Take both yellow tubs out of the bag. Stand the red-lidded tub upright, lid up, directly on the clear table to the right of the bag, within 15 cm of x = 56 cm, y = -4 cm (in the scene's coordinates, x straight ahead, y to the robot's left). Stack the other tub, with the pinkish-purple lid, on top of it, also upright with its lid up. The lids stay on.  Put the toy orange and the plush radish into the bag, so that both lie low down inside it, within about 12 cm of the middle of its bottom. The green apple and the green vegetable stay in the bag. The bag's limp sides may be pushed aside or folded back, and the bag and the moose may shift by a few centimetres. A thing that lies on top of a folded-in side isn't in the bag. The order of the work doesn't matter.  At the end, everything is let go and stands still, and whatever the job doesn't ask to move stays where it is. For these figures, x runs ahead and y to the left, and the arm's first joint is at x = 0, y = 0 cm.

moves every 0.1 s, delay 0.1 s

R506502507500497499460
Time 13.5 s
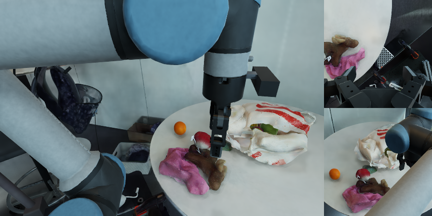C527 R524565332496600502470501405085

R512504513501495498460
R526509529501489495460
R536512539502485493460
R548517552502480490460
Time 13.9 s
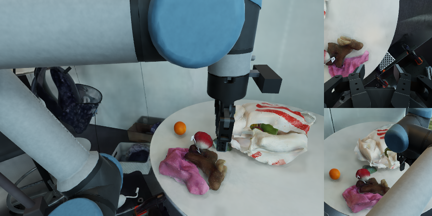C527 R532567341501600503481503402043

R552518557502478490460
R555520561502477489471
R555519562502476490485
R555520561503476489500
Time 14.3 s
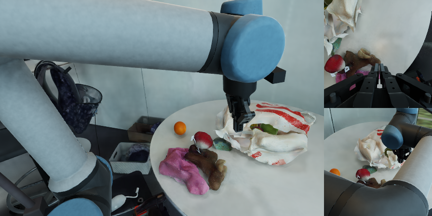C527 R551574362514599508510506401001

R555520561502476490500
R554520561502477489500
R554520561502477490500
R554520561503477489499
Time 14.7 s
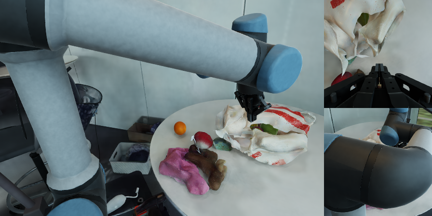C527 R571580384524596516539505408001

R555520561503476490499
R548519555502479490499
R542517549501481492499
R528513534501488494499
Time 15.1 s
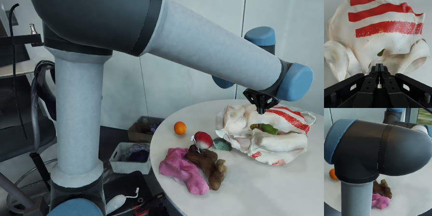C527 R590586403531592526562501422001

R519510523501491497499
R507505510500497499499
R503504505
R499503501
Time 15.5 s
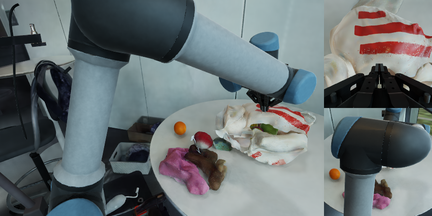C527 R595587409532591528568500426001

R499504500
R499503500
R499503500
R499502500
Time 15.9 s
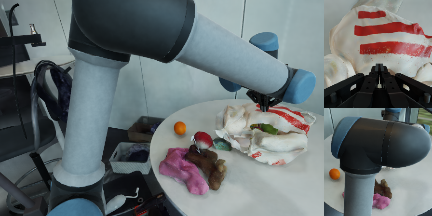C527 R595588409531591528568500426001

hold
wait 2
R499511497
R498521494500502500499
R499538492500504500499
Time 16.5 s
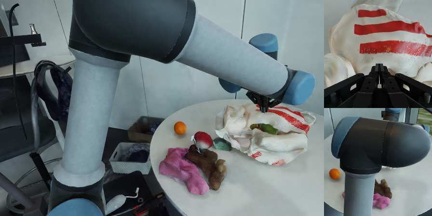C527 R594591409531591528568500426001

R501547492500506501499
R509545511499506502499
R515535529498507503499
R527522545497507503499
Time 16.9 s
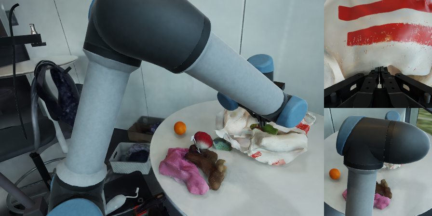C527 R596606412531592525562500422001

R532516547497507504499
R541508544497505504499
R544504540497504504499
R546501532498502503499
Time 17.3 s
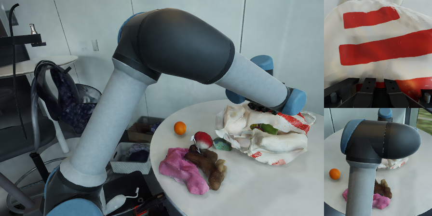C527 R610610428528594519557500418001

R543500528
R541501523
R542500523
R540500521
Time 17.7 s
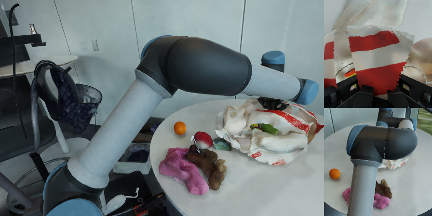C527 R625611437527595519556500417001

R539499520
R523500511
R508500503500498500499
R479501487499494501499
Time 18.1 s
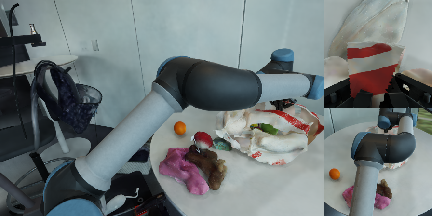C527 R634612442526595518556500417001

R462498478498490502499
R445497468498486502499
R441494466498485502499
R447495472498485502499
